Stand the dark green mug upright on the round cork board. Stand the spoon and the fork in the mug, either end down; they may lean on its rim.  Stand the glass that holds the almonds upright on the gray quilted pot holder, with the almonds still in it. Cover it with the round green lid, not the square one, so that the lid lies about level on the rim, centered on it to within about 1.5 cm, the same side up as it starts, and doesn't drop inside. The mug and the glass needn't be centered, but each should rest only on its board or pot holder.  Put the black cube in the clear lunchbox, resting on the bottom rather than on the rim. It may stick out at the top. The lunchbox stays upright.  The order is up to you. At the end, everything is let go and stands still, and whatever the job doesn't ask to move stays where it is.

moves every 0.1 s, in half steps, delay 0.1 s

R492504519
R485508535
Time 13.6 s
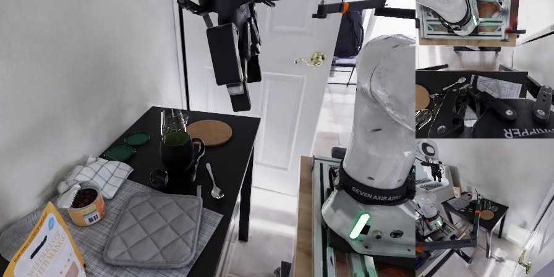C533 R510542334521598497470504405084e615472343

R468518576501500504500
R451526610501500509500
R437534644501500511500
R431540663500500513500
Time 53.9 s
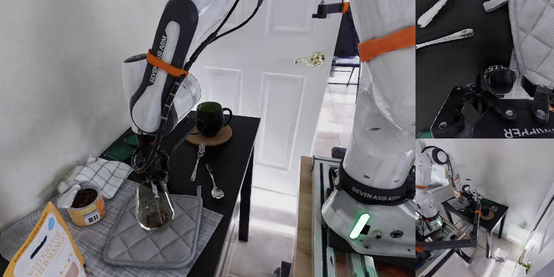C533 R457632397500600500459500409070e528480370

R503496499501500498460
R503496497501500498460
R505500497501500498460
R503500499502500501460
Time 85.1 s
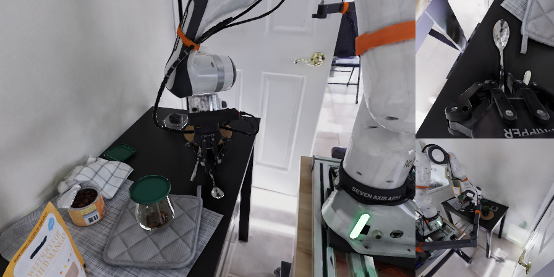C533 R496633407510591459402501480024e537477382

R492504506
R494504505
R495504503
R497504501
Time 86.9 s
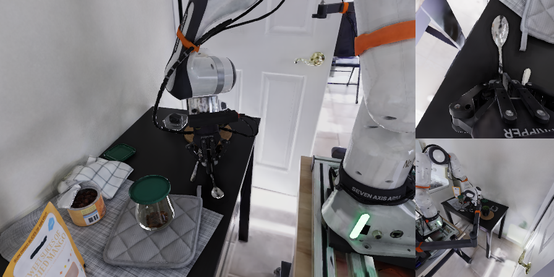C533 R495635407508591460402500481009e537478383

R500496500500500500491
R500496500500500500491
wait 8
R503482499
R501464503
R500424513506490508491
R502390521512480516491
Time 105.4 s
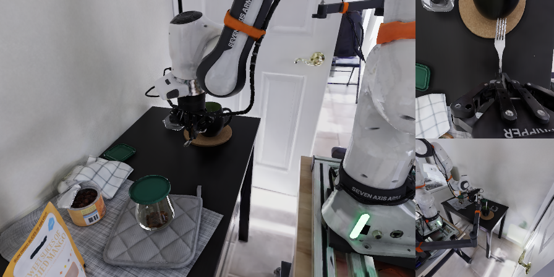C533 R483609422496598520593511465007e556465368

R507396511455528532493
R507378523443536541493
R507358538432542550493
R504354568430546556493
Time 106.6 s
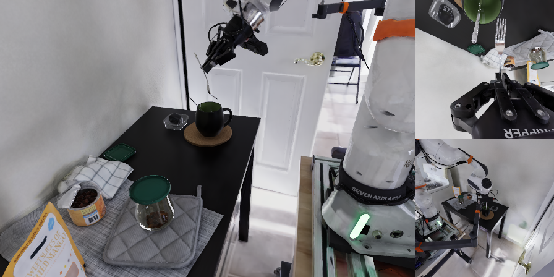C533 R491571454431565467543500410007e566465377

R473520546
R476510530501498504493
R480500523502498507493
R483498522502498507493
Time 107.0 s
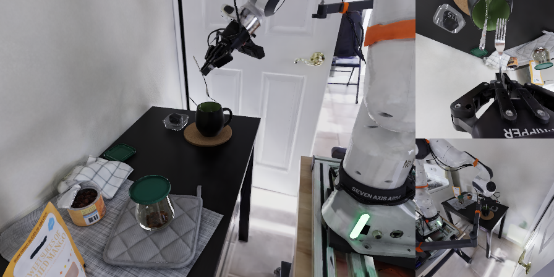C533 R490574459432565466543497410007e558469382

R483498520502498507493
R488502517503498505493
R492508512
R494508506
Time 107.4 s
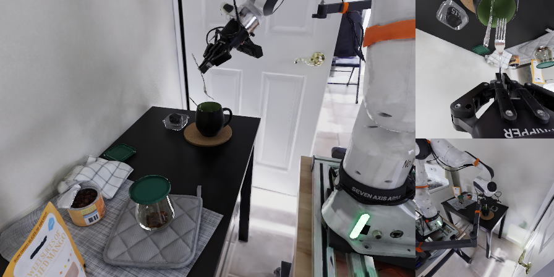C533 R489573461430563466543499410007e557469383

R495504503
hold
R501496498
R501494498
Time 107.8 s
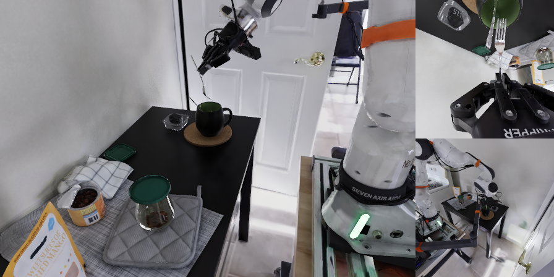C533 R488575462430563466544499410007e555470385

R503496497
R501496496
R501496496
R501496496
R501496496
R501496496
R501510496
R501522496
R501554496
R501582496
R502614501
R503638505
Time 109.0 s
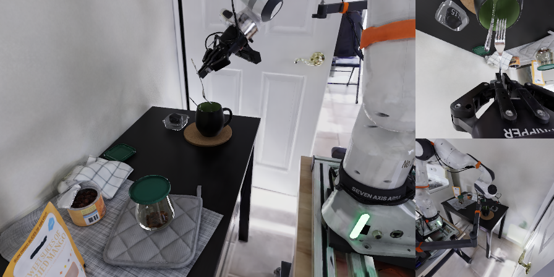C533 R488579461429562465544499410007e554471386

R501636509
R500624513
R500596515
R501570517
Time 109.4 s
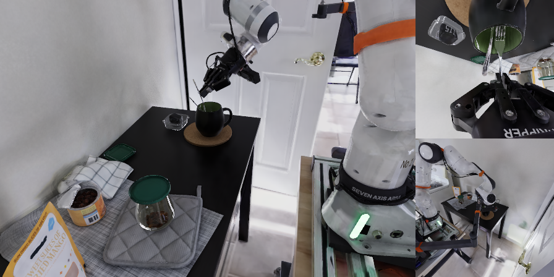C533 R488595459429561464544498410007e547477392

R500544521505500497493
R500528521505502497493
R500518519
R499516516
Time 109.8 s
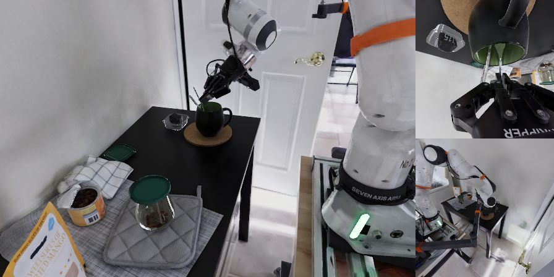C533 R488600460429561464544498410007e545479395

R500516515
R500518513
R500518513
R500514508
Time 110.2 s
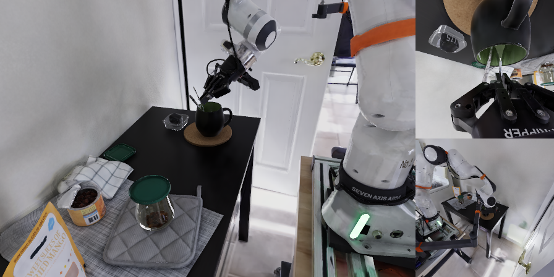C533 R488601461429562465543499410007e545480395

R500510506
R499504502
hold
hold
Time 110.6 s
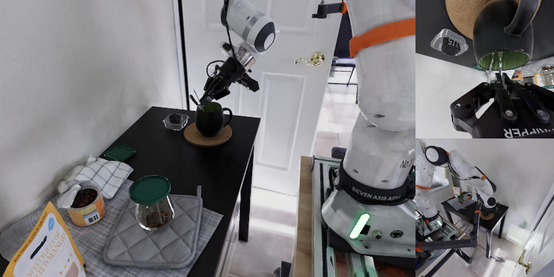C533 R488602461430563466543499410007e544481396

hold
hold
R501498498500500500540
R501498498500500500540
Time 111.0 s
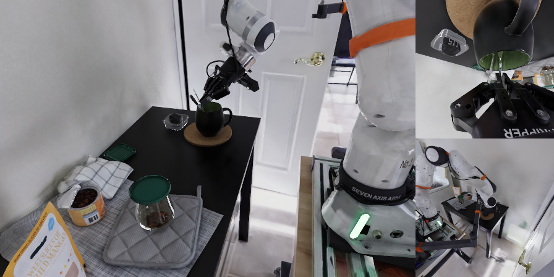C533 R488603462430563466543499410008e544481396

R501498498500500500540
R501498498500500500540
R501498498500500500540
R501498498500500500540
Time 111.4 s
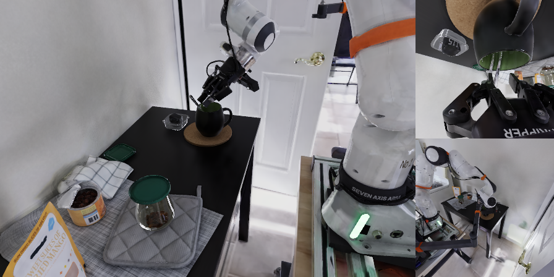C533 R488602462430563466543499410038e544481396

R501498498500500500540
R501498498500500500533
R501498498500500500525
R501498498500500500517
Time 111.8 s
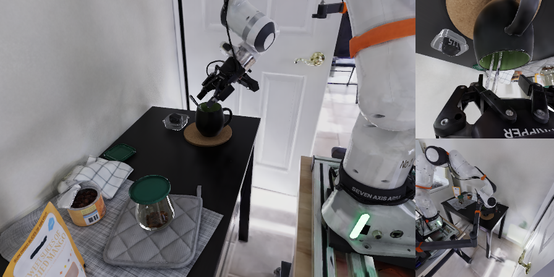C533 R488602462430563466543499410071e544481396

R501498498500500500508
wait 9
R510488503
R519476508
R533446514
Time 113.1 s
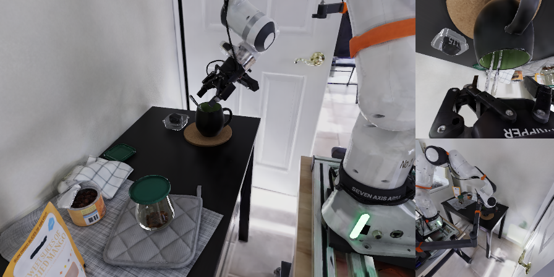C533 R488602462430563466543500410083e544480395

R548420519
R549400517
R545388512
R534404504494498500500
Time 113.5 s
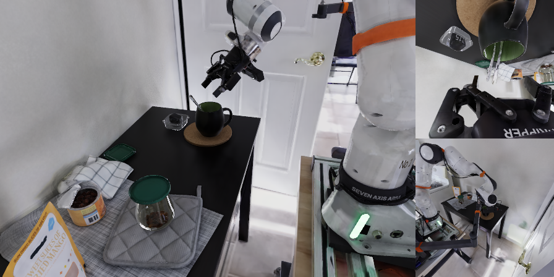C533 R493593466430564468543502410083e549477393

R526426498494498500500
R517458493492498498500
R512482489492498498500
R508496488493496496500
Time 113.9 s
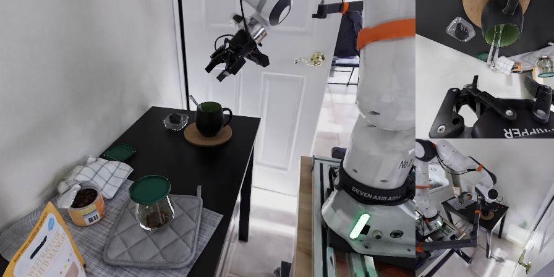C533 R496581467428563469542503409083e555473389

R508502488493496496500
R507500490493496496500
R507500490493496496500
R506500494494498498500
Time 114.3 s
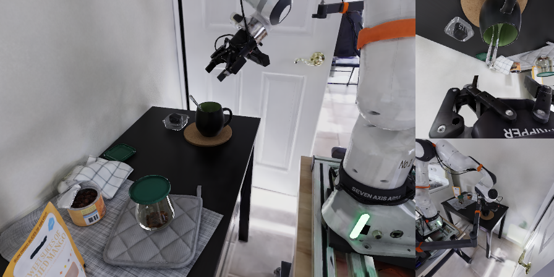C533 R496581466429563468543502410083e555472389

R504498499
R503500503
R501500504
R498502506
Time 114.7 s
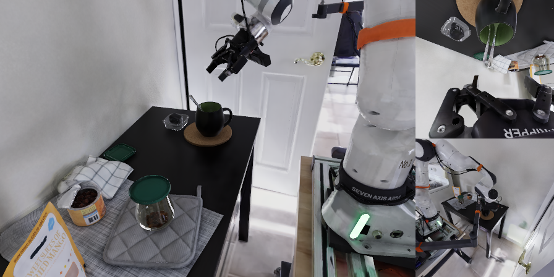C533 R497581465429562466543500410083e555472389

R498502506
R499504504
R499506504
R499506502
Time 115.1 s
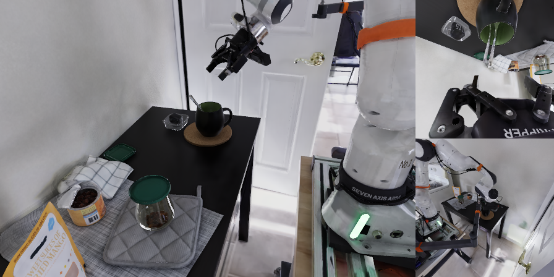C533 R497581465429562466543500410083e555472389

R499504502
hold
hold
hold
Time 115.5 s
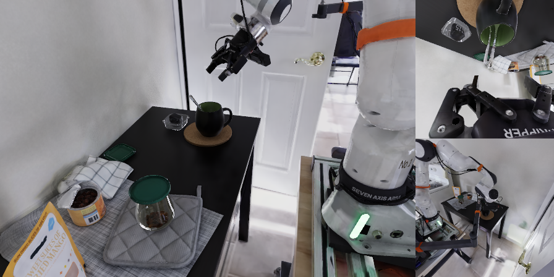C533 R497581466430563466543500410083e555473390

hold
hold
hold
hold
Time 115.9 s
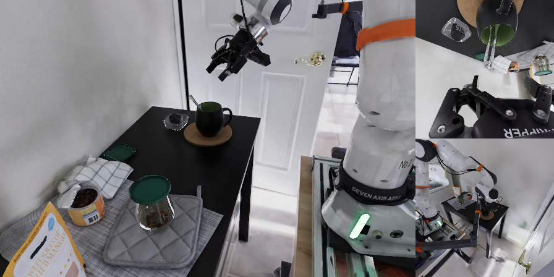C533 R497581466430563466543500410083e554473390

hold
hold
hold
hold
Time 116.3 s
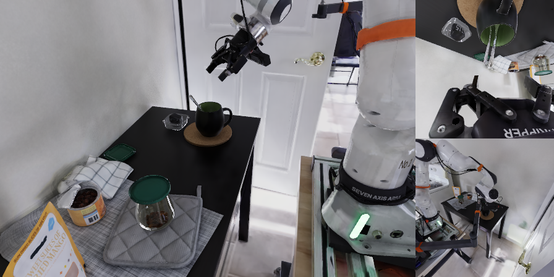C533 R497581466430563466543500410083e555473390

hold
hold
hold
hold
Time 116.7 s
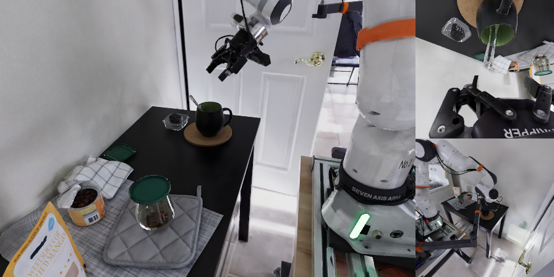C533 R497581466430563466543500410083e555473390

done
